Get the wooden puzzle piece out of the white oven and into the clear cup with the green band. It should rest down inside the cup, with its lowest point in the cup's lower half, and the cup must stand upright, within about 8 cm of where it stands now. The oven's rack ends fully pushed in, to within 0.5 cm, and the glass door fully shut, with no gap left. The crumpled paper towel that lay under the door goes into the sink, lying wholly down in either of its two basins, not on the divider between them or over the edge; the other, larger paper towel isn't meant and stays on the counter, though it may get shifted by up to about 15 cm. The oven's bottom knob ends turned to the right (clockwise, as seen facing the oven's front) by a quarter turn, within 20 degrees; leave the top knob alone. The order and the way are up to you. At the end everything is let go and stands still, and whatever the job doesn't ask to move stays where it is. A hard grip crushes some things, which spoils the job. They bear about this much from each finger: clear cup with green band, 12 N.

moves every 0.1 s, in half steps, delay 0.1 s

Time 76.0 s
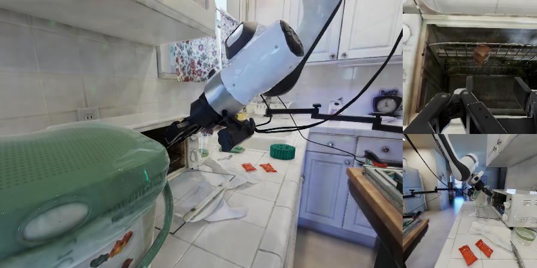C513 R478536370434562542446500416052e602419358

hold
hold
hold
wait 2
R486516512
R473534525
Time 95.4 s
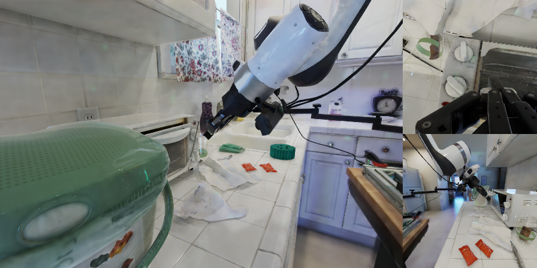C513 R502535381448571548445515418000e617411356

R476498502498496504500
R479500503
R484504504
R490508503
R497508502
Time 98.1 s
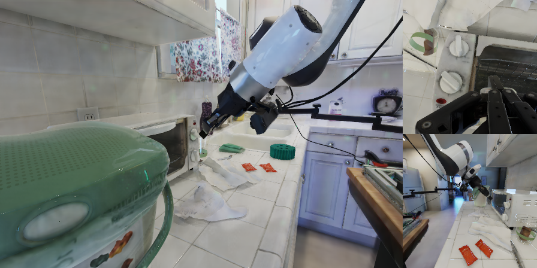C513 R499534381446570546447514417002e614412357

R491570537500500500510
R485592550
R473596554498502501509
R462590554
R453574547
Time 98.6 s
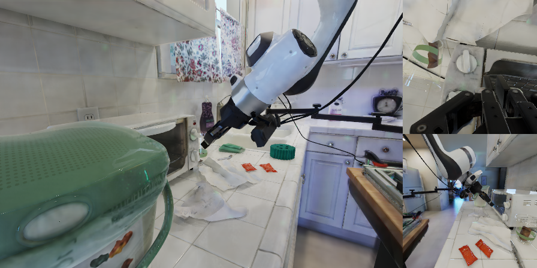C513 R500544387446571546447514416014e609415360

R450560542
R450550538
R452544537
R460534527
R468526521
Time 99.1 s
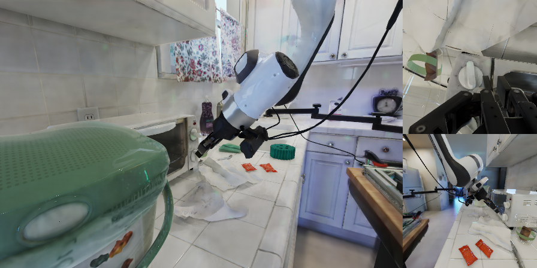C513 R496552394446571546446513417015e601420365

R476518514
R480514509
R482512508
R484512509
R486512508
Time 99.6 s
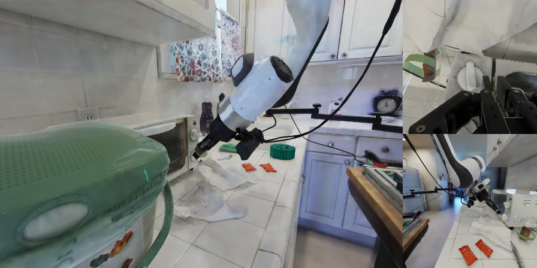C513 R493554395446571546446513417015e599422366

R490512506
R493508504
R497502502
hold
R502494499
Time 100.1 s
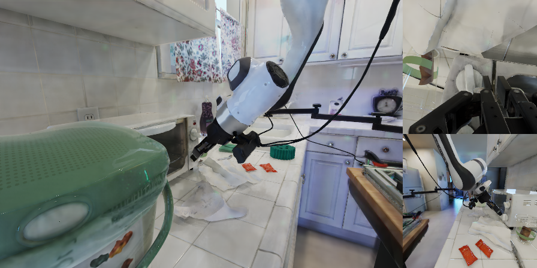C513 R492556396446570546446513417015e597424367

R503494498
R503496498
R503496498
R503496498
R503496498
R503496498
R503496498
R503496498
R503496498
R503496498
R504496500
R504498500
R504500500
R504500500
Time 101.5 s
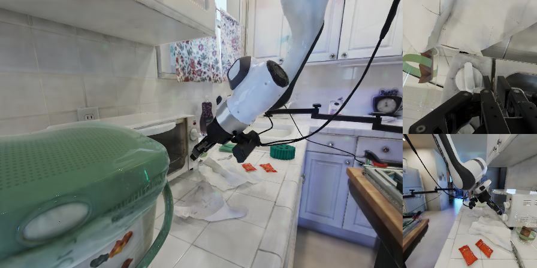C513 R492555396445570546446513417015e598423367

hold
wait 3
R502500508
R506498515
R512498521
R516496528
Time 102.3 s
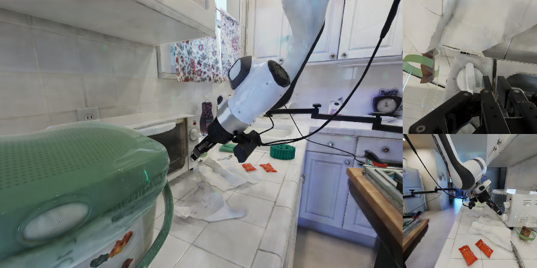C513 R492555396445570546446513417015e598423367

R517496530
R519498529
R519500529
R518500527
R514502520
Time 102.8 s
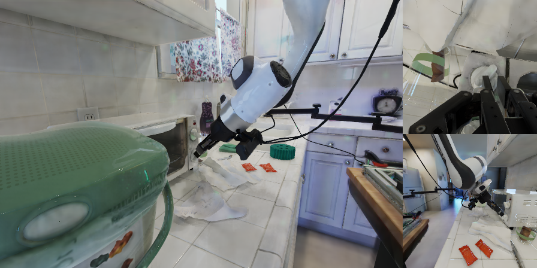C513 R495554400445569547446514417015e599422368

R510502513
R506502506495498499500
R503502501495498499500
R502506499495498499500
R498506501
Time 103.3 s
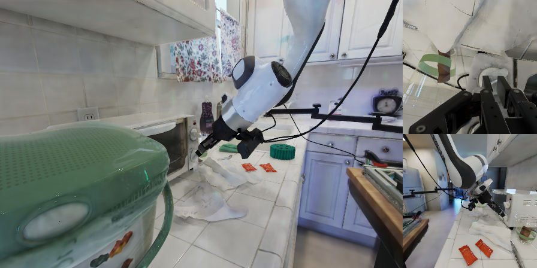C513 R496554402445569547446514417015e600422369

R497508502
R493510500
R493510500
R493510500
R493510500
R493510500
R493510500
R491510500
R491510500
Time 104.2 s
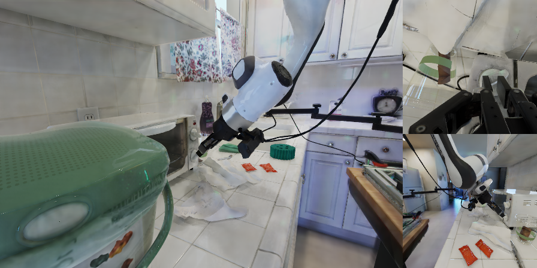C513 R496555402445570546446513417015e600422369

R491508500
R492506502
R492504502
R494502501
R496502500
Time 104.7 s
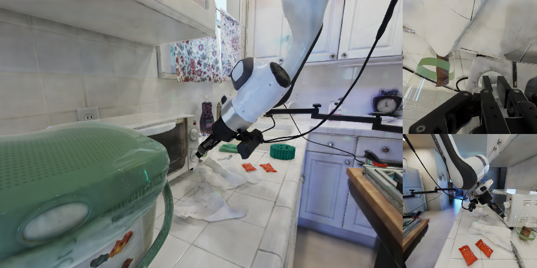C513 R496556402446570546446512417015e599423369

R497502502
R508490493
R519478485
R539456464
R561434442
R580422415501498490506
R596416397503496482506
R596430385503492466517
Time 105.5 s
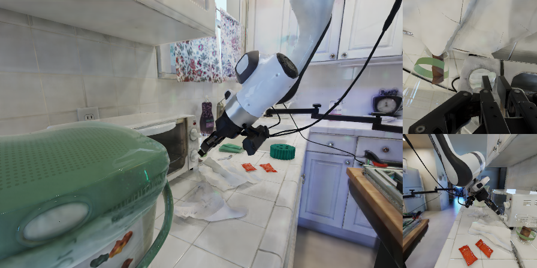C513 R499551395446573543447511416019e604419366

R593448385503488457512
R578466419504490463510
R574484423504488459512
R571498427503486452511
R569508419497484446518
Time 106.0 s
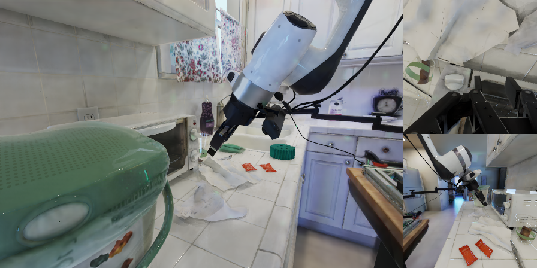C513 R507545375462585538457519412044e614412357

R567514411492480445509
R564520415485476449514
R559526422479474452506
R551532432471474457509
R544540436466474460500
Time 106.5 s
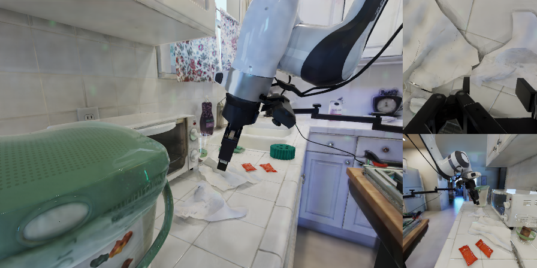C513 R512548359481595524472518406060e613412355

R536544442462476462506
R531548445463476464500
R527536459473482474500
R525524472485488481500
R527514482492492486500
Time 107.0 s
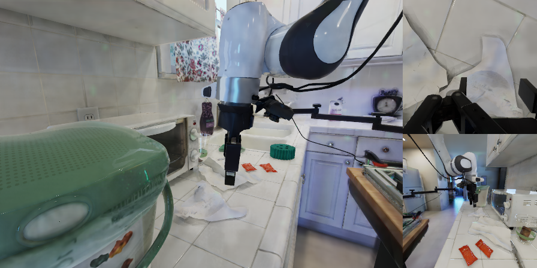C513 R514554350494600502486502401066e609415357

R531504485495496487500
R532500487498496488500
R531498489499496489500
R526498492500496491500
R520498498
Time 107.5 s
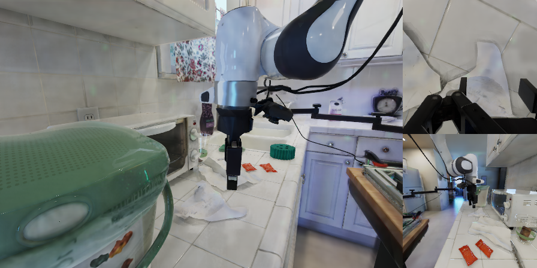C513 R516556348499600500488499401066e607416358

R513496502
R507494505
R505494504
R504496502
R504498500
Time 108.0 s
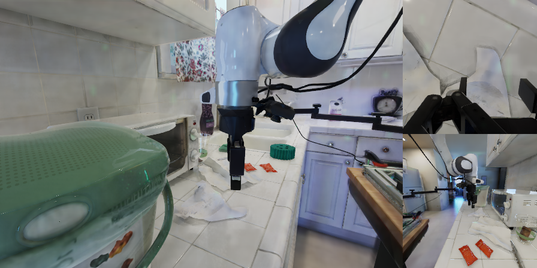C513 R517555348501600500489500401066e608415358

R504500500
R506502499
R504502500
hold
hold
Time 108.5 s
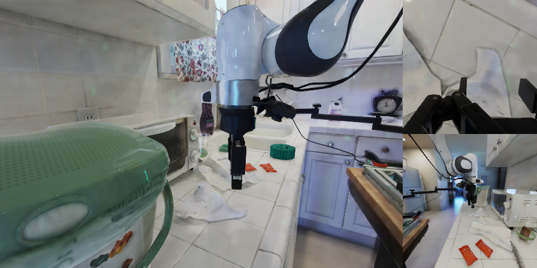C513 R517555348501600500489500401066e608415358

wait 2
R498526497498496501500
R499550494498490501500
R496572493499488503500
R492590493499486503500
R489592497500490500500
R487586498
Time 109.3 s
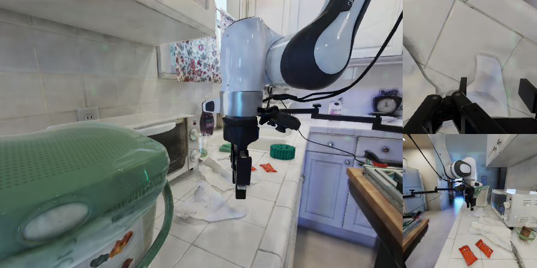C513 R519562348501600500494500400066e605417359

R483572498
R478558499
R476540498
R475528500
R475520500
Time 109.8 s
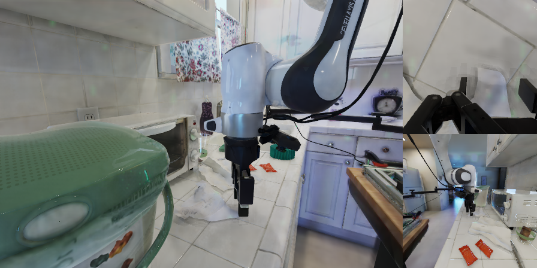C513 R520571347502600499497499400066e599421361

R478518501
R478518501502502503460
R480518502502502503460
R484518500501502502460
R488514500501502502460
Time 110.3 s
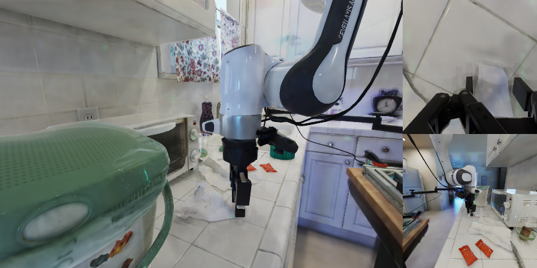C513 R519572347501600500496500400049e598422361

R493508500500502500460
R496502500500500500464
R500502500500500500464
R503502501500500500464
hold
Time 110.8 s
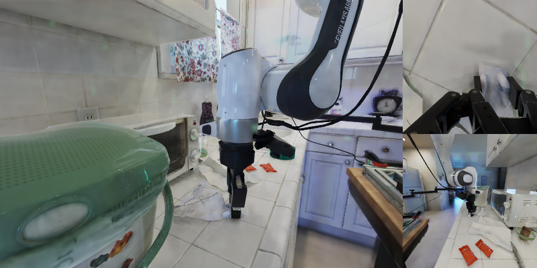C513 R517573347500600500495500400036e596423361

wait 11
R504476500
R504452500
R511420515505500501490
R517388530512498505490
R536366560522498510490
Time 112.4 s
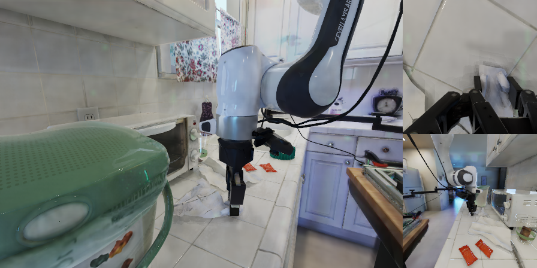C513 R516570348499600501495501400036e598422361

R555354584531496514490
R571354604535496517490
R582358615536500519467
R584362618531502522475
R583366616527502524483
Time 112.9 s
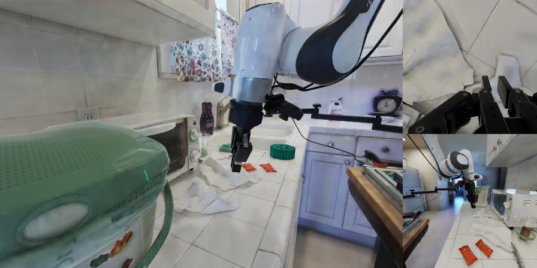C513 R520550363488598516496516401014e616411355

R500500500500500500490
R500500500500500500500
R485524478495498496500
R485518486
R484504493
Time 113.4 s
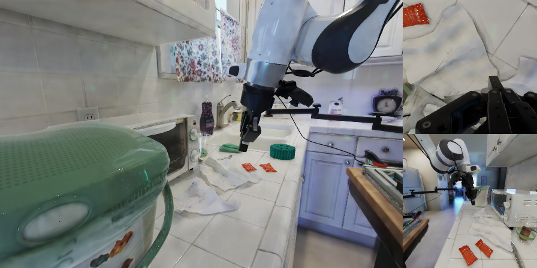C513 R525543370484596521493520402000e627408351

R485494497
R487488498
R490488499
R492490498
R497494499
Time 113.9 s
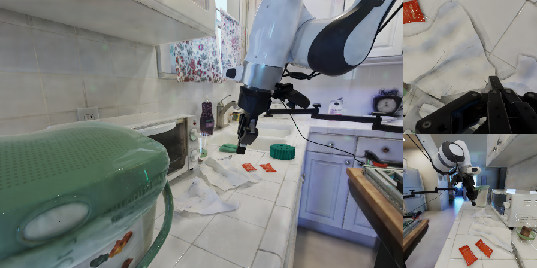C513 R523544370484597520493520402000e624408352

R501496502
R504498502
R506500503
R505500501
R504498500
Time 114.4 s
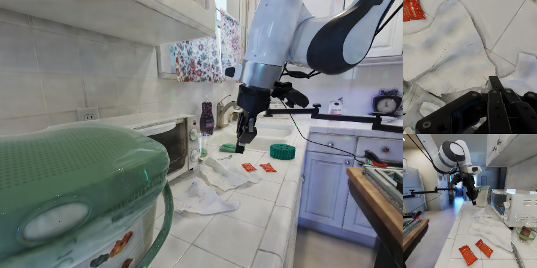C513 R523543370484597521493520402000e624408352

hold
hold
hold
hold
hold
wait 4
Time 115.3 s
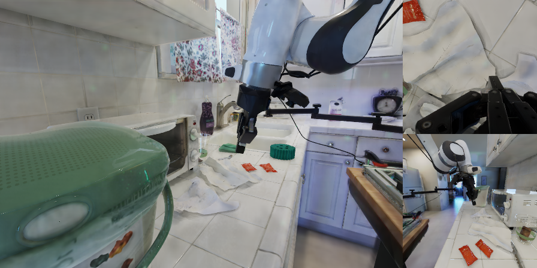C513 R523543370484597521493520402000e625408352

hold
hold
hold
hold
R494512485495498496520
R486524471491496492520
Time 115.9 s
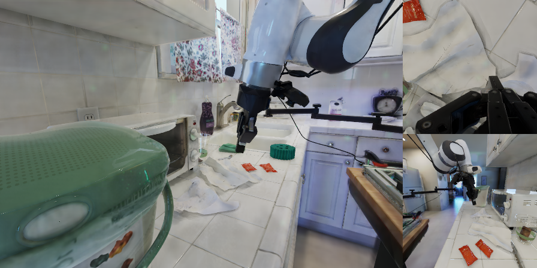C513 R523543370485597521493520402001e624408352

R475536457483496487538
R463546447479494484528
R453562442478494482536
R445574439476494482527
R447582443476494482526
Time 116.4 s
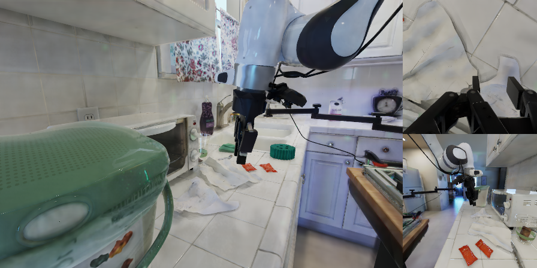C513 R521547362492599511497511401044e619410354

R447584447476494482517
R458564467483496487508
R467544482489498493500
R477526492495500496500
R485516497
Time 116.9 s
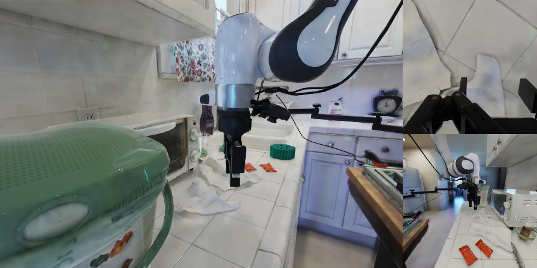C513 R516557354500600501501501400066e607416359

R488510500
R488510500
R491510500
R494510501
R496508500
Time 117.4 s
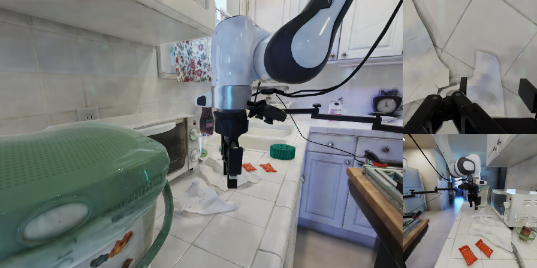C513 R515558354500600500501500400066e605417359

R498504501
R499502503
R500498504
R500498504
R502498503
R502498503
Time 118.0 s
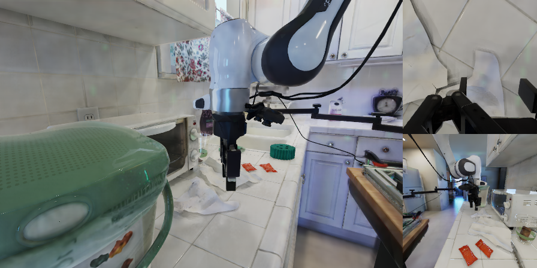C513 R514559354501600499501499400066e604418360

R502498503
R502498503
hold
hold
hold
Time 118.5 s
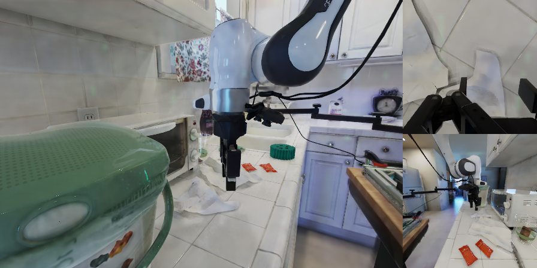C513 R514559354501600500501500400066e604418360

hold
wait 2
R502518499
R502540499
R501556497
R499572494
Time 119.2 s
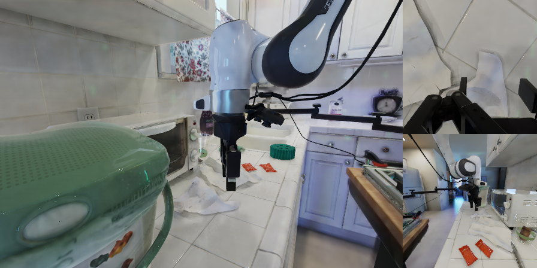C513 R514560355501600501501501400066e603418360

R496572493
R493568492
R492556493
R489544493
R486530492
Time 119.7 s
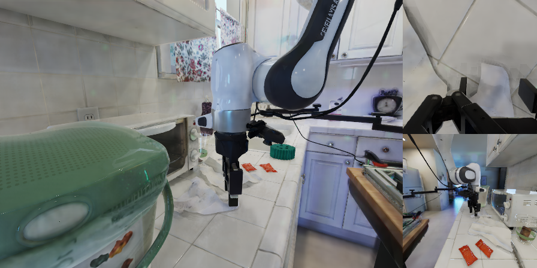C513 R516570355502600501501501400066e598422362

R484520493
R484514493
R485512495
R488512495498500504460
R494510497498500501460
